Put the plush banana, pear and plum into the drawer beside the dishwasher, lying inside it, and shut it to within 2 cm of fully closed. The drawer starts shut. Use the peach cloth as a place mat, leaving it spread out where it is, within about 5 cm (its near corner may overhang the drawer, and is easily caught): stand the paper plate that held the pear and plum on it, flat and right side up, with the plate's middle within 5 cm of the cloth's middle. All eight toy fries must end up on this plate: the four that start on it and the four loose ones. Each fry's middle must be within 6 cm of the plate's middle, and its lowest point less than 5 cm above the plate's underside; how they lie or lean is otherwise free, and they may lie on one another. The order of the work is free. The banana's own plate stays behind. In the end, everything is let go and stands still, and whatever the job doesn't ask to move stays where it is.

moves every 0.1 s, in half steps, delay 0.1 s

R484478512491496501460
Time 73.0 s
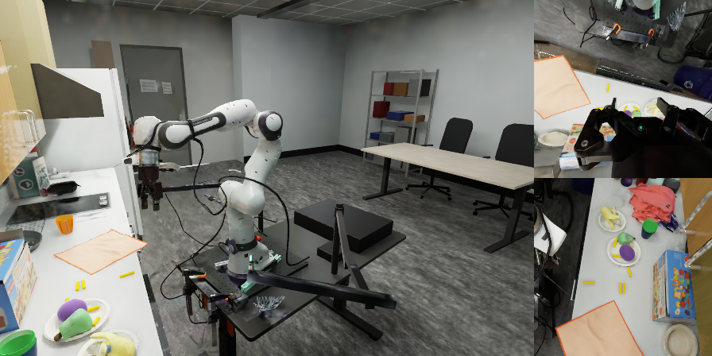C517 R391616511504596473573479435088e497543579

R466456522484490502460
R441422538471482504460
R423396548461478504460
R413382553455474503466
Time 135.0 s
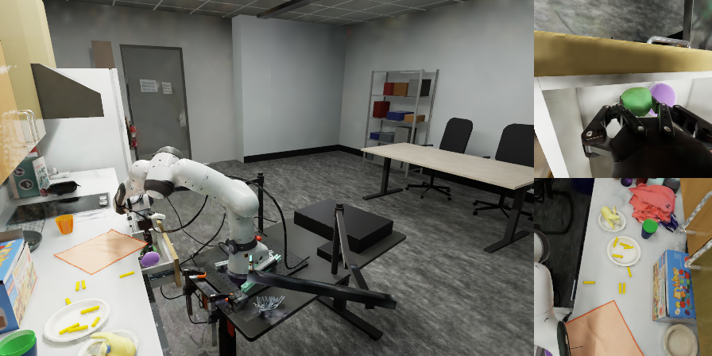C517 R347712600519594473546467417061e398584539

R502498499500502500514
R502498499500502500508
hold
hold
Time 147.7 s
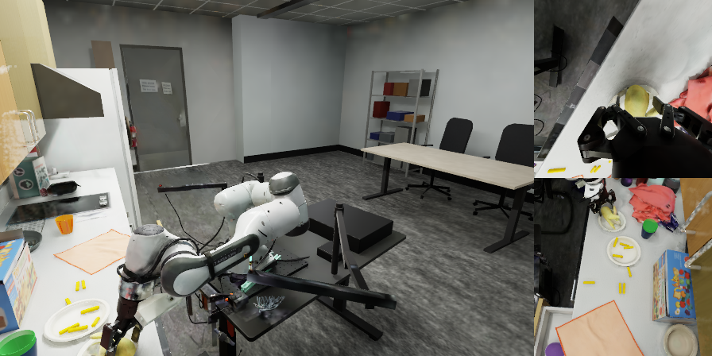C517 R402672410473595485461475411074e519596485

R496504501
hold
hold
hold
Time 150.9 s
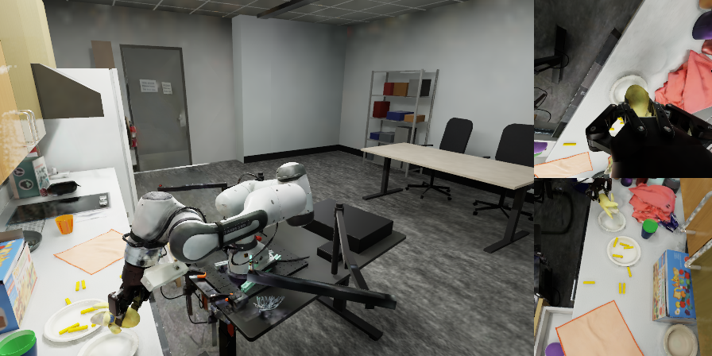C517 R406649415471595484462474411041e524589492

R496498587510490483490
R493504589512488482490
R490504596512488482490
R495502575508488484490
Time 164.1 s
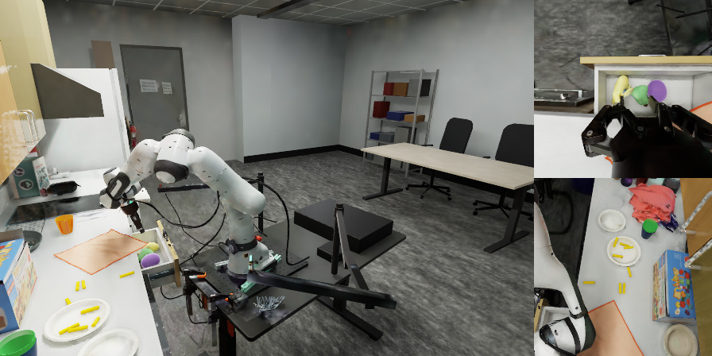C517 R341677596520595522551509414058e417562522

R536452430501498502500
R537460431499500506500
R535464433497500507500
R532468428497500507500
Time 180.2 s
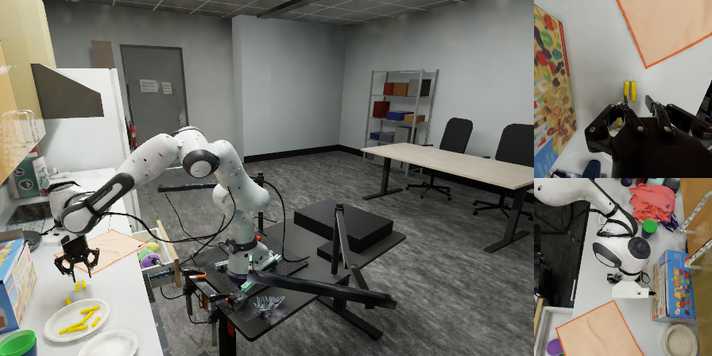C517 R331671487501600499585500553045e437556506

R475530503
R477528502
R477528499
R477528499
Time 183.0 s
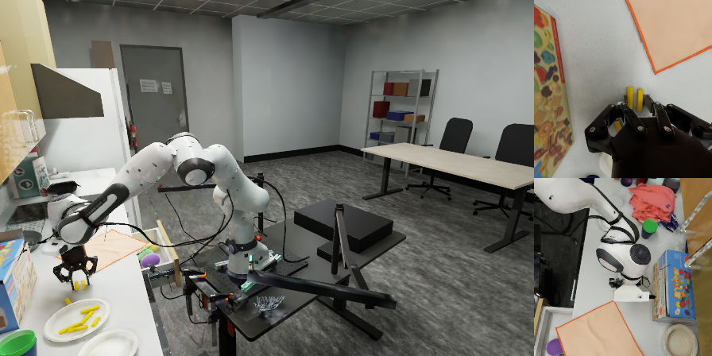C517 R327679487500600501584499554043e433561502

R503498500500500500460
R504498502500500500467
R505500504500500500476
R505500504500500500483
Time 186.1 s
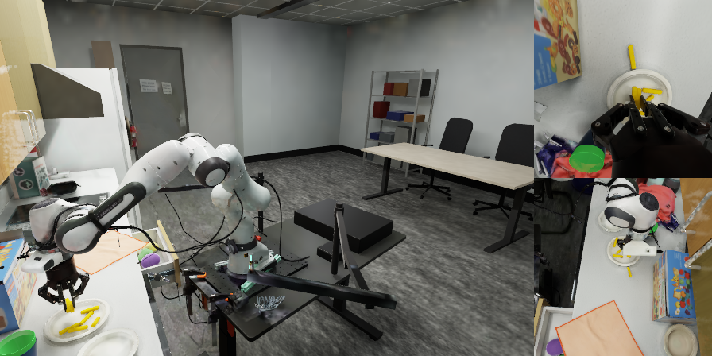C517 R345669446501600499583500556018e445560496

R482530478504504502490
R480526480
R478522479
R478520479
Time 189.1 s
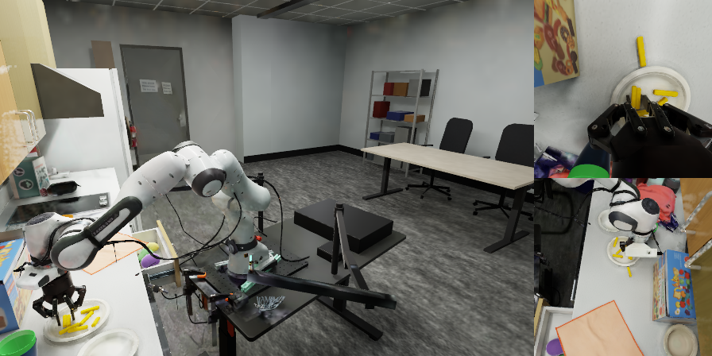C517 R343677443500600500584500554034e442567491

R504498502
R504498502
R504498502
hold
hold
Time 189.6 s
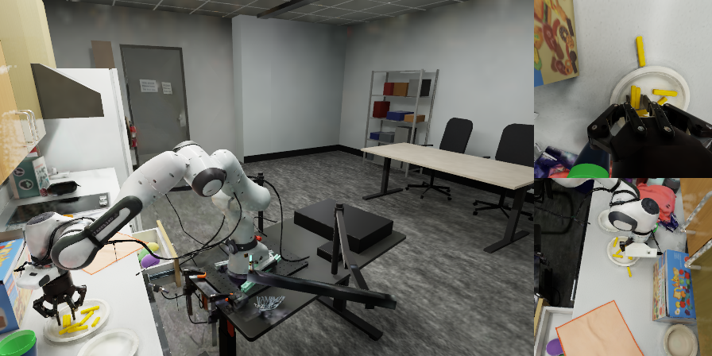C517 R343677443501600500584499554034e443566491

hold
hold
R495474506
R491446511
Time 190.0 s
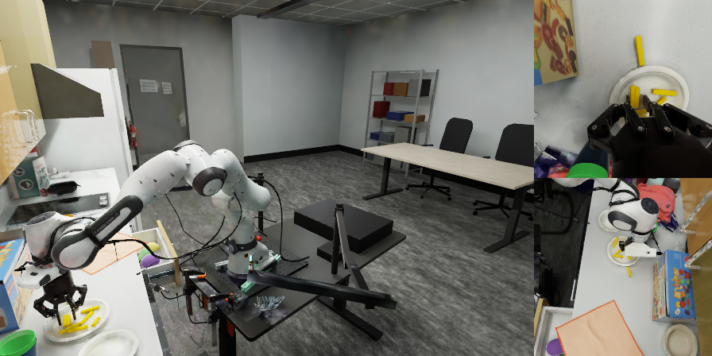C517 R343677443500600500584500554034e443565492

R481436531500492500500
R477434551502486499500
R469454574502478496500
R464476587504472495500
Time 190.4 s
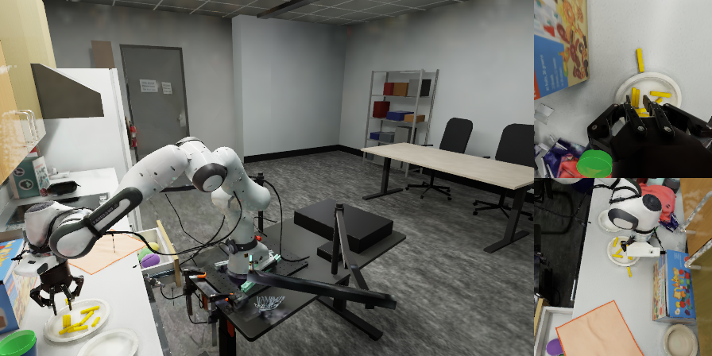C517 R339669446498600499583502556034e443563494

R462492591504470495500
R463510586504470495500
R467518573505472496500
R477516551503478498500
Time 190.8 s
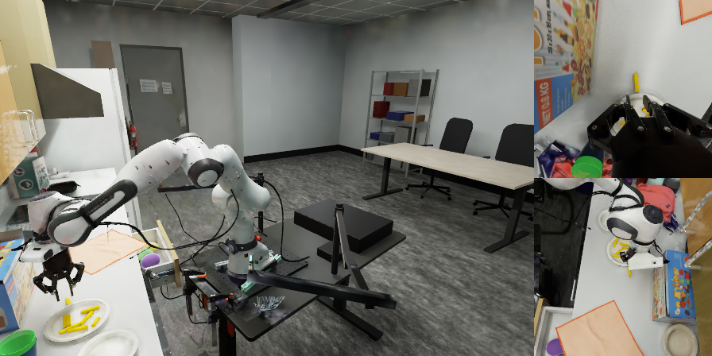C517 R333667459499600499576501566034e440560498

R485526528503484498500
R491534511502488499500
R492530503502490499500
R490532500503492500500
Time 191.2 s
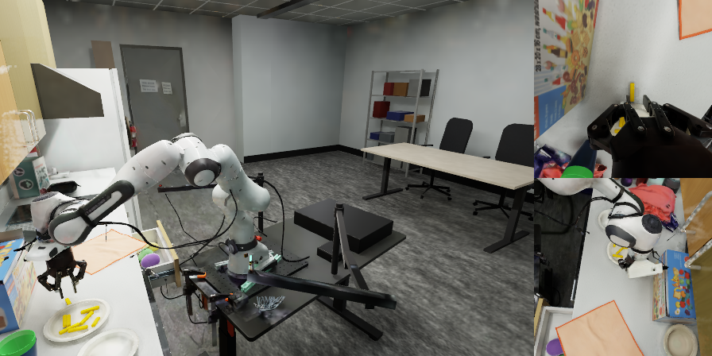C517 R332670464500600500572500570034e439561499

R486534501503494500500
R484534502
R484530502
R484530502
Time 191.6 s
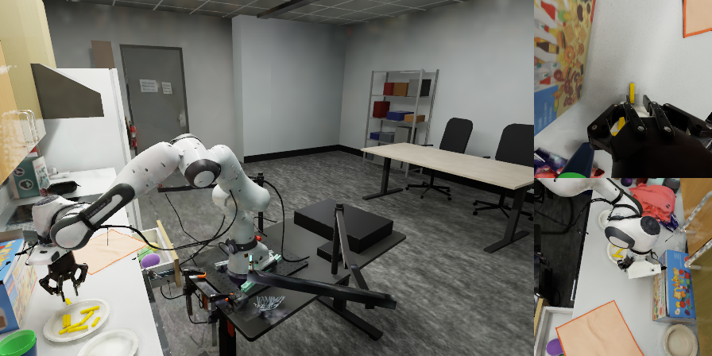C517 R333673464500600500571499570034e438561498

R484530499
R484530499
R486532498
R485528496
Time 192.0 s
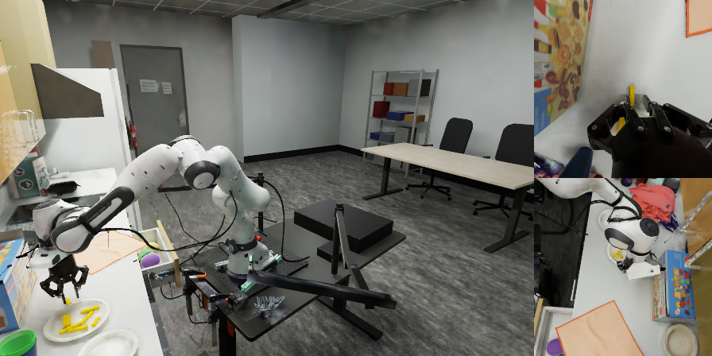C517 R333676465500600501571499571034e438563498

R485522496
R485518496
R485514496
R485514496
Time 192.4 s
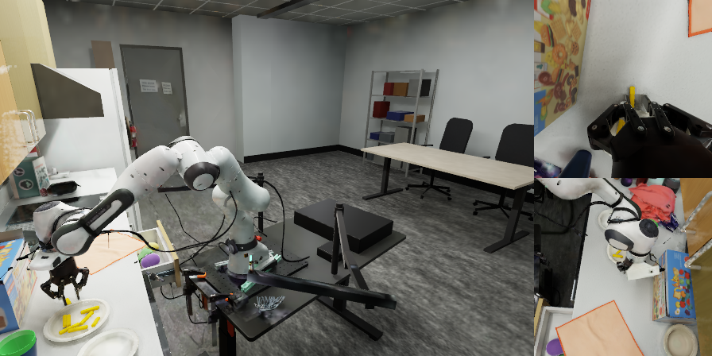C517 R333677465500600502571499571034e437563497

R485512496
R486508495
R490504493
R495500494
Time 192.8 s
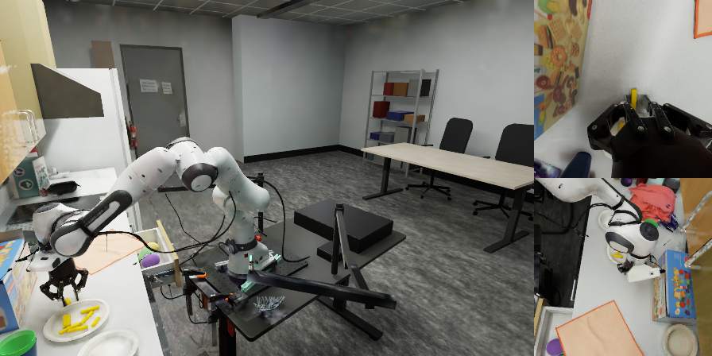C517 R331679465500600501570499572034e436564497

R499498496
hold
R504498502
R504498502
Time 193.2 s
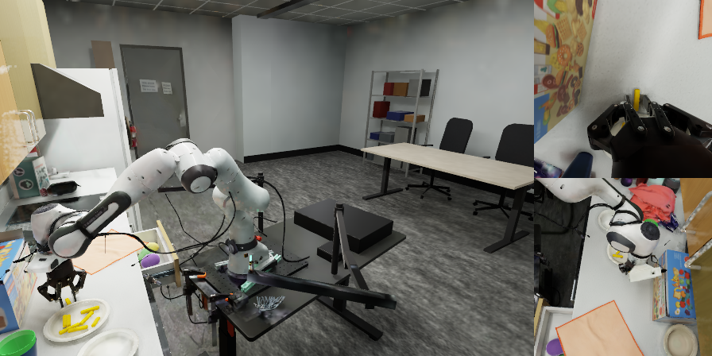C517 R330679464500600501569500572034e435565497

R504498502
R504498502
R504498502
R504498502
R504498502
R504498502
R502498503500502500466
R502498503500502500466
R502498503500500500468
R504500502500500500477
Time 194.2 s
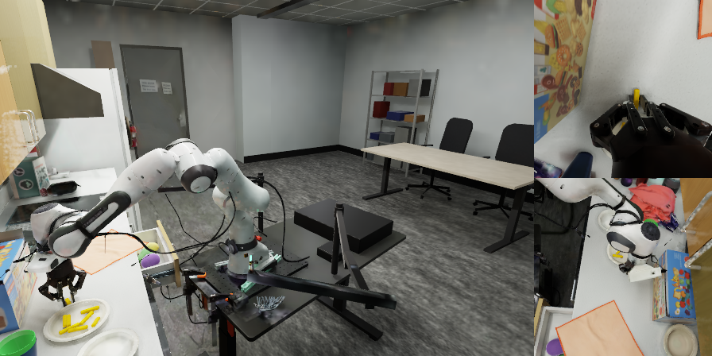C517 R330679464500600501570499572019e435565497

R503500500500500500486
R503500500500500500491
R503500500500500500491
R503500500500500500491
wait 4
R494498509
R487496517
R481490521
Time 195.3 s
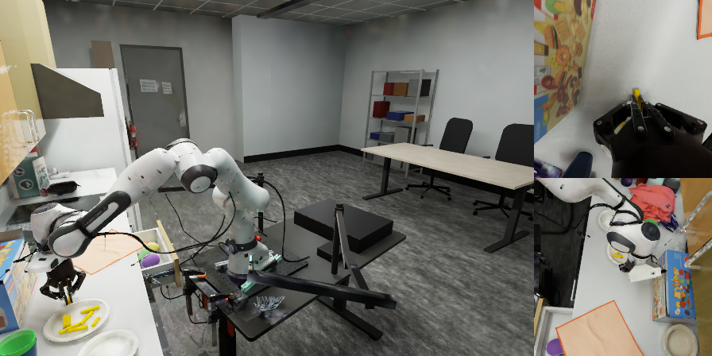C517 R330679465500600501570499572009e435565497

R478482524
R482456516
R487430507
R507424485497500500491
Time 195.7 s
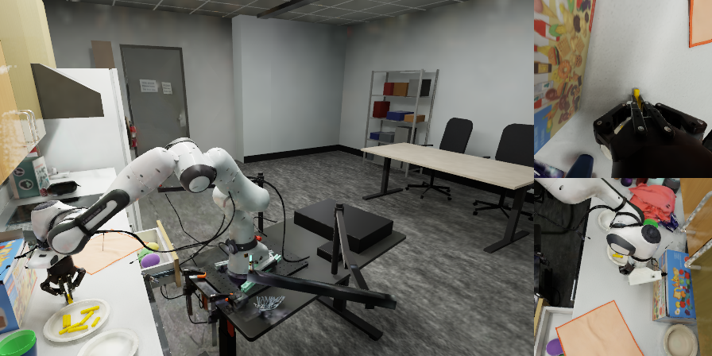C517 R329677468500600501571499570009e435564498

R523428471500502500491
R546450454503504500491
R561472444506508501491
R566490445507510503491
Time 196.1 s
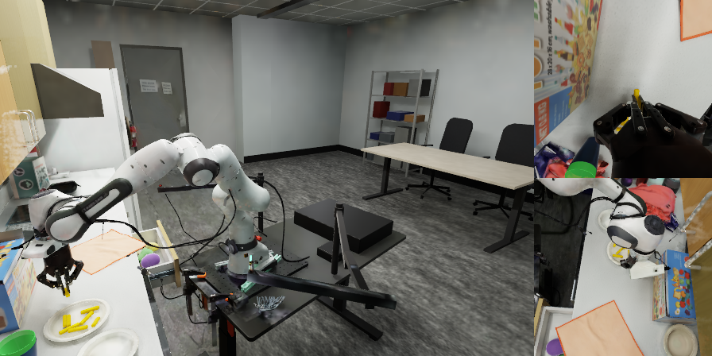C517 R333667461501600498573501569009e439560499

R569498445507512503491
R565498450505512504491
R553494457505510504491
R538504468504508505491
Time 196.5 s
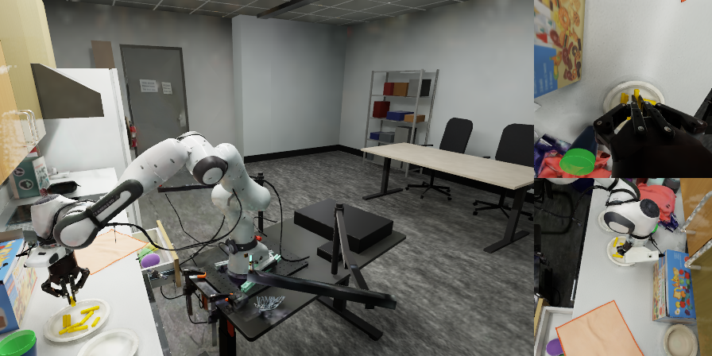C517 R344668452503600499576498565009e444559497

R526514479502508506491
R513518488503506508491
R504522495502504506491
R496524495502502506491
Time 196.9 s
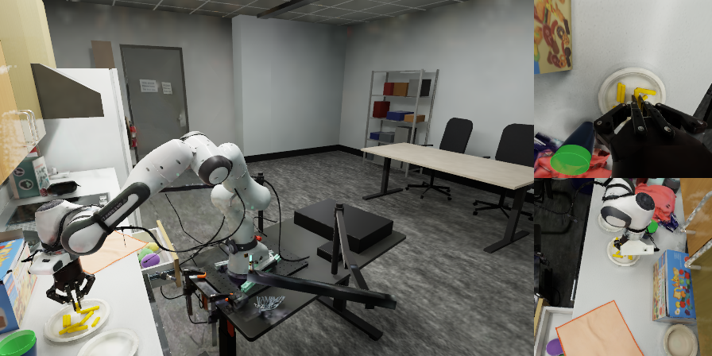C517 R350670448503600500578498562009e448558496

R490524497500502507491
R486520495500502507491
R485522493500502507491
R484522492
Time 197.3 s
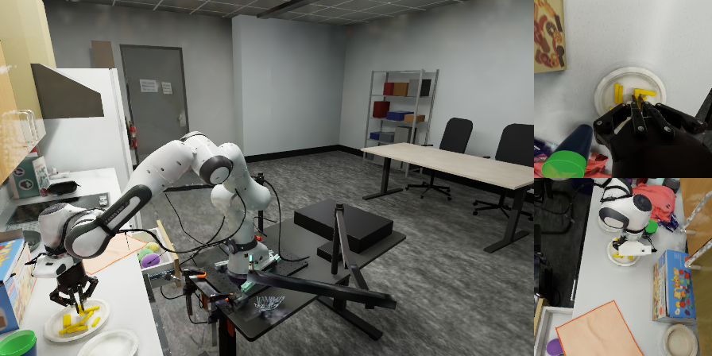C517 R351673449503600501579498562009e448559496

R483524490
R483526490
R483522490
R481516491
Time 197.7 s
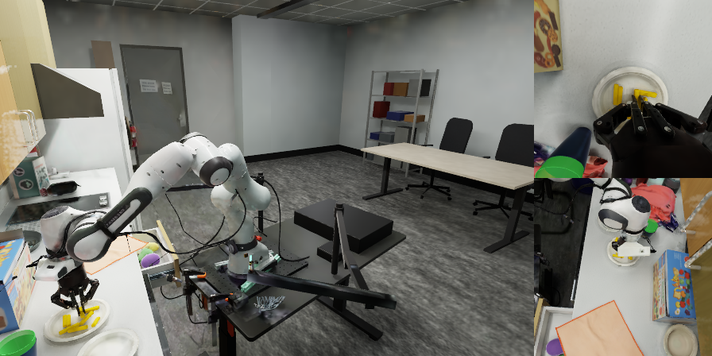C517 R351676449502600501579498562009e448559495

R481512491
R481512491
R485512493
R489512495
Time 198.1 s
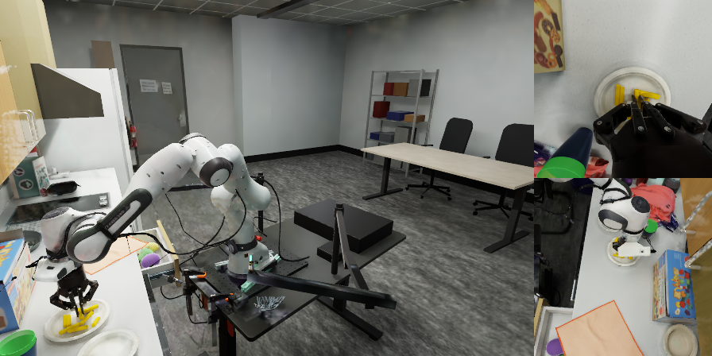C517 R350676448500600500579500561009e448560495

R493510497
R494506499
R493502500
R495492496
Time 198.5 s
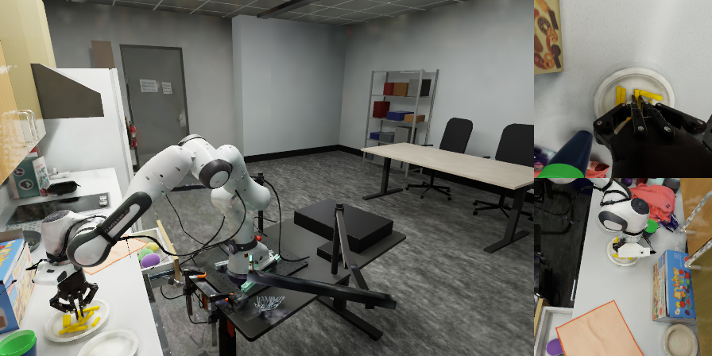C517 R349678448500600501579500561009e447561494

R496490495
R499490496
R503492498
R504494499
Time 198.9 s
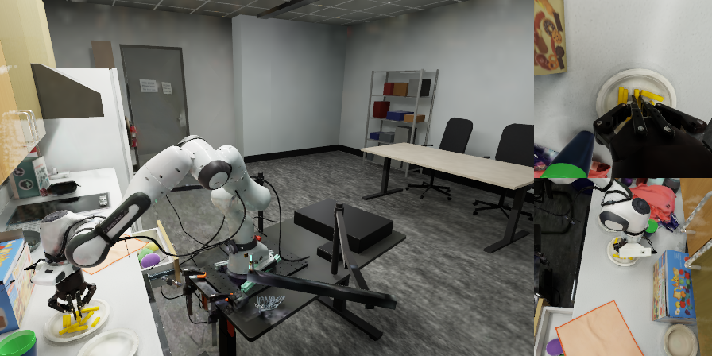C517 R348678447499600501579500561009e447561493

R506496501
R506496501
R506496501
R506496501500500497517
R506496501500500497517
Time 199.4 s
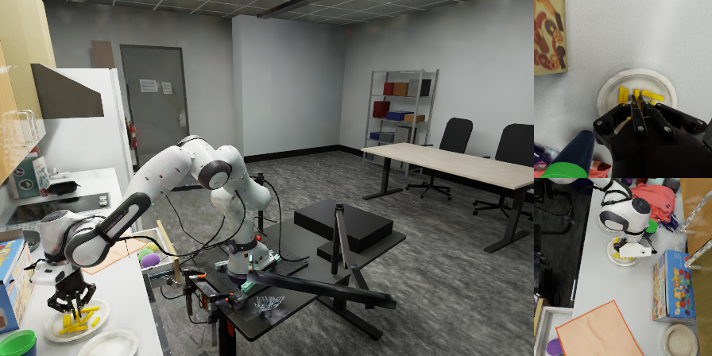C517 R348678447499600501579500561009e447561493

R504496502500500497517
R504496502499500498509
R501496502
R501498502
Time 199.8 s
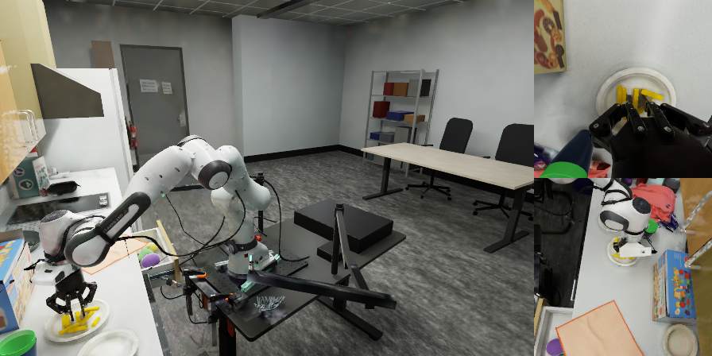C517 R349677447500600501579500561026e447561494

R501498502
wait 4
R503474500
R504444502
R517432500497504510500
R529430499494508519500
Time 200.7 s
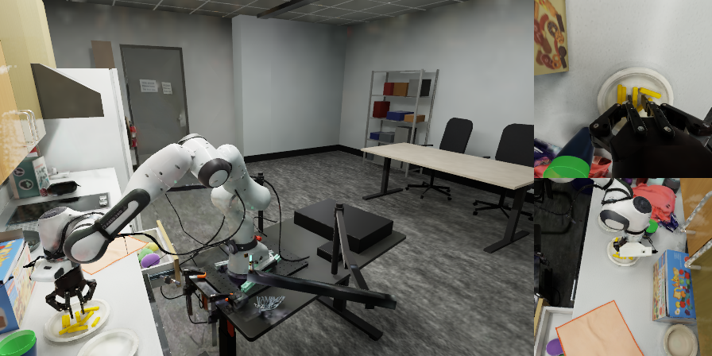C517 R349674447500600499580500561026e448559495

R550450498492516530500
R569474500491520539500
R581492503490522544500
R587500504487524547500
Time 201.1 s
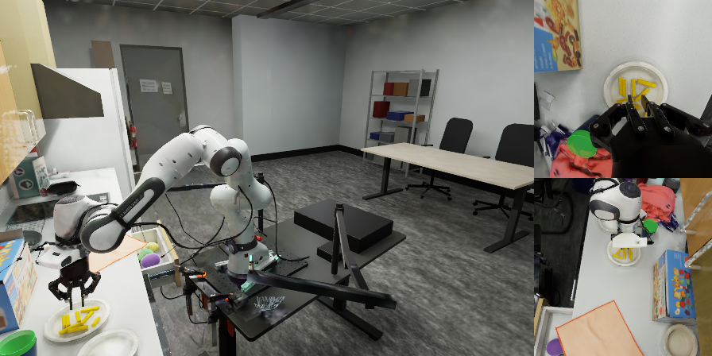C517 R354665445483598494584517551026e459552500

R583500506485524548500
R578498506484524546500
R571496506482524547500
R560492504483524549500
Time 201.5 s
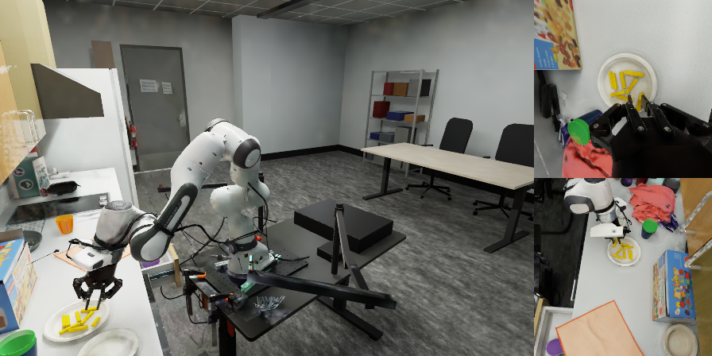C517 R367666444462592490584539537026e474548503

R545494504483524552500
R532494504485524555500
R515496507486526559500
R502498506487526561500
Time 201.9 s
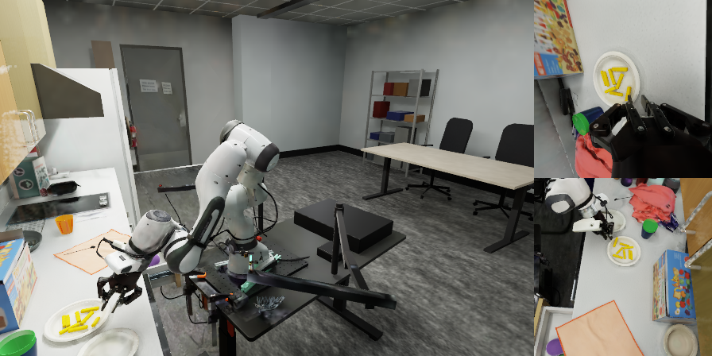C517 R377669445445582488580557521026e490554500

R489496505489522557500
R484496502491518553500
R479492498493512545500
R480488492494508536500
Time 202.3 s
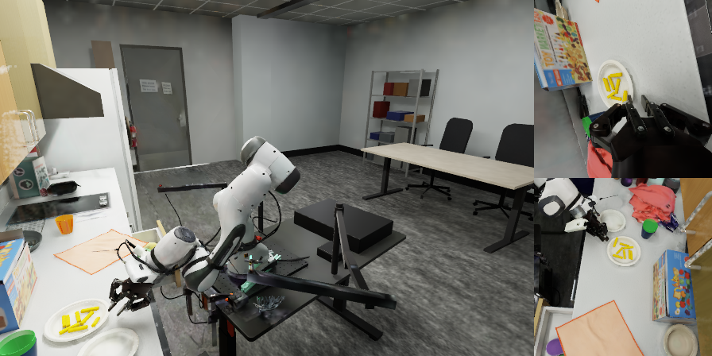C517 R378672447430571492570570510026e504566493

R482492488494502529500
R486494483495500524500
R490498480496498518500
R491494477496496515500
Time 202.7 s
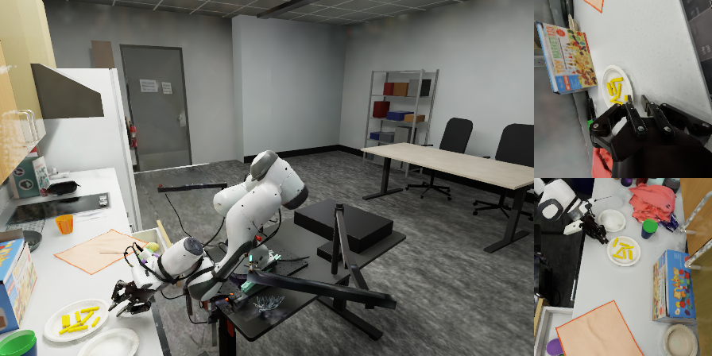C517 R377675450423563495563577506026e511577488

R491494474497496512500
R491496474495494511500
R492502476497494510500
R494506477496494508500
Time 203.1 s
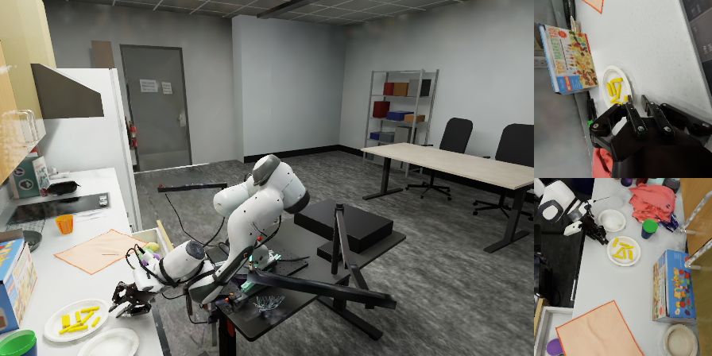C517 R376675449421562495561579505026e512580488

R494506477497496507500
R495506479499496506500
R496506481499496506500
R496506481499496506500
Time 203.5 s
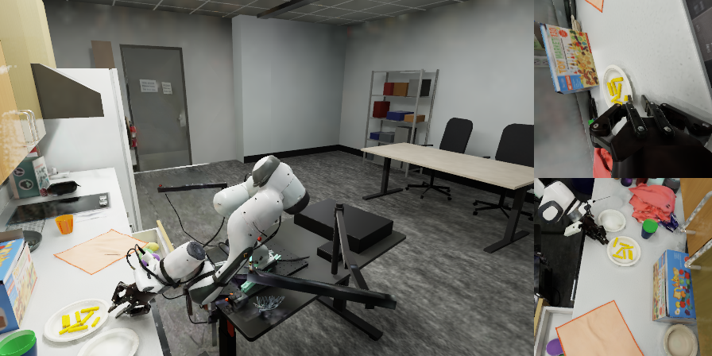C517 R376675449421561494561579505026e512581487

R496506481499496506500
R496506481499496506500
R496506481
R498506484
R499506486
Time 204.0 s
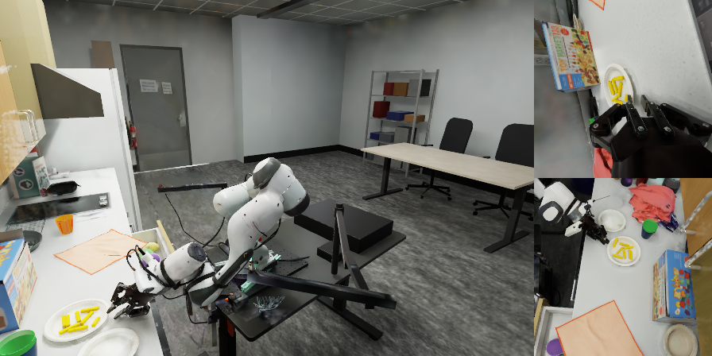C517 R376675448420559493559581506026e512582486

R502508489
R503508493
R504508495
R505508496
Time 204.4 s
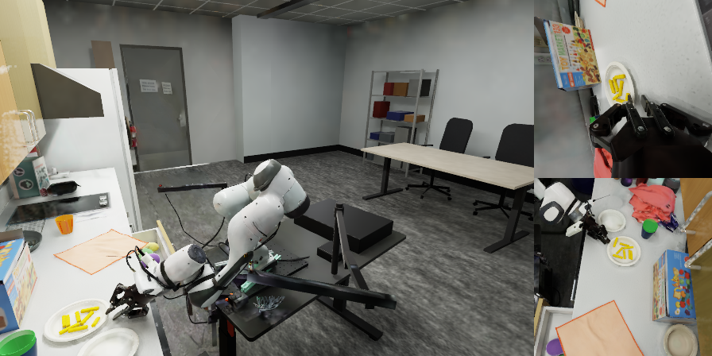C517 R375675447419558493558582506026e512583486

R505508496
R505508496
R505508496
R505508496
R505508496
R505508496
R505508496
R505504496
R505500496
R505500496
R505500496
R496500495
R486500495
R486500495
R482500496
R482500496
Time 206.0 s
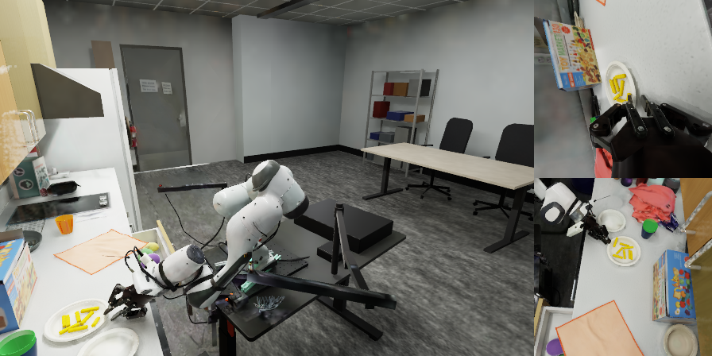C517 R373675446419558492558582504026e511583485

R482500498
R486500501
R486500501
R484502499505496496500
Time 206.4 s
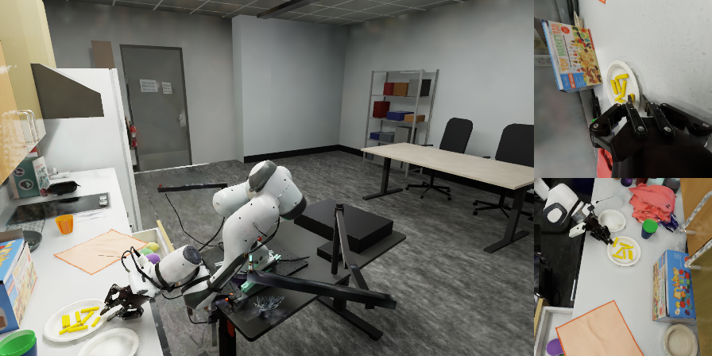C517 R371675446419558493558582503026e509583484

R484502499505496496500
R488502501505496496500
R494502502505496496500
R500502503506496495500
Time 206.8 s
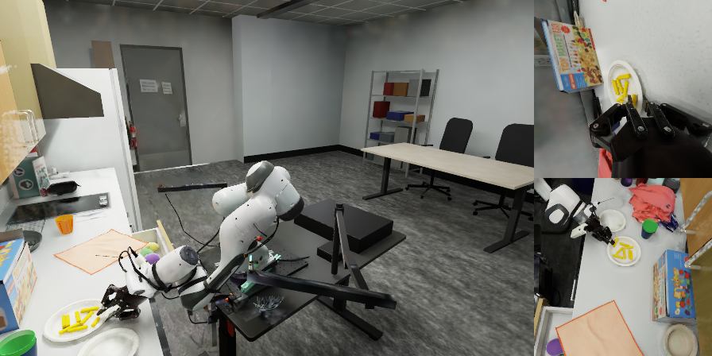C517 R369675445418557492557582502026e507584483

R501502502506496495500
R502502503506496495500
R502502503506496495500
R502502503506496495500
R502502503506496495500
R502502503506496495500
R502502503506496495500
R502502503506496495500
R502502503506496495500
R502502503506496495500
R502502503506496495474
R502502503506496495474
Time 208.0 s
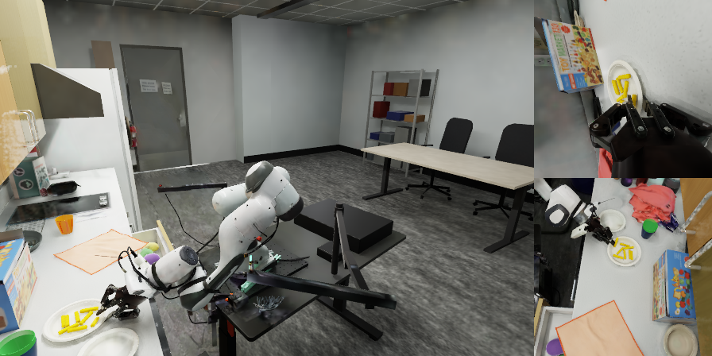C517 R369675445418557492557582503024e506584482

R502500503506496495476
R500492503503498498486
R500488500500498497491
R501490502500500497491
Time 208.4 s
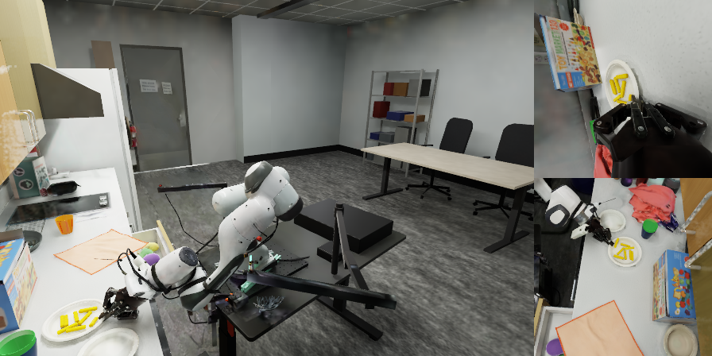C517 R369676445419558493558581506009e506583482

R501490502500500497491
R502492503
R502494503
R502496503
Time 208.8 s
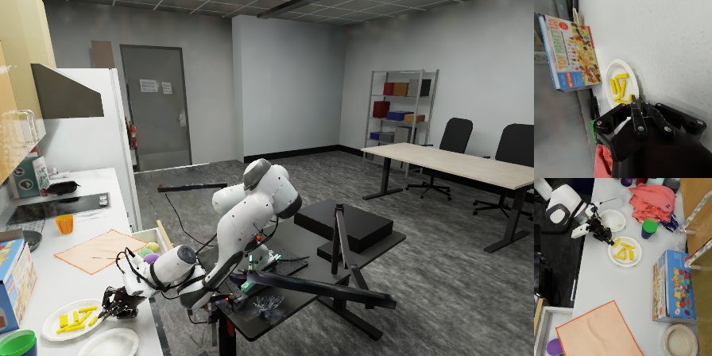C517 R369675445420559493559581506009e505582483

R502498503
R502490503499500508491
R501480502497500517491
R501460502497500530491
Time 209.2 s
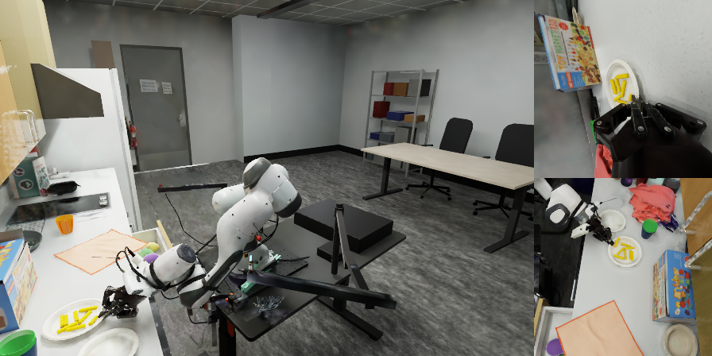C517 R369675446420560493559580506009e506582483

R498442501494500543491
R496426501493500555492
R493416500493500562492
R478420524495506558493
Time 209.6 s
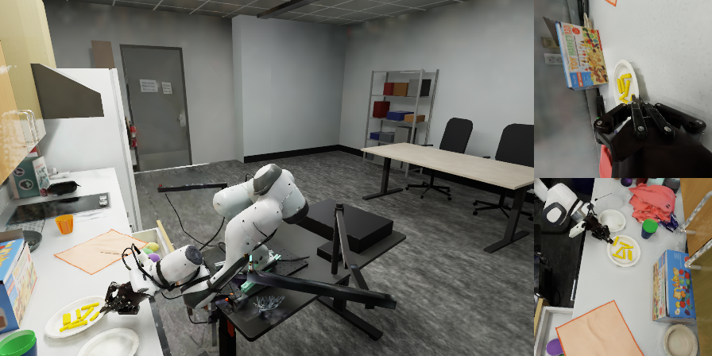C517 R370669447413548493548588505007e515592485

R465426547495512551494
R453440568496518540494
R447452577495522531494
R453462571494520522494
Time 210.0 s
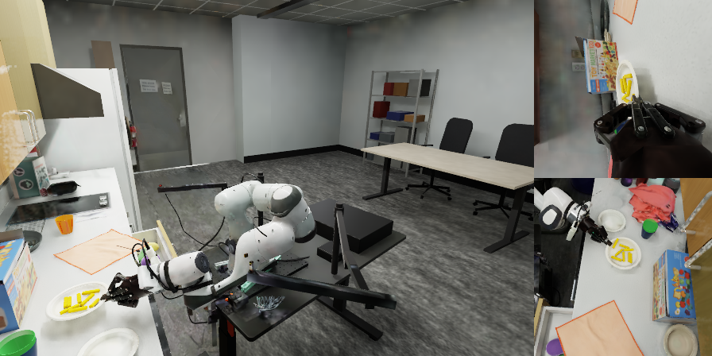C517 R366664455406535499535594504006e523607486

R456468569493520517494e499562498
R457474570493520515494
R457478568494518512494
R454478570495520511494
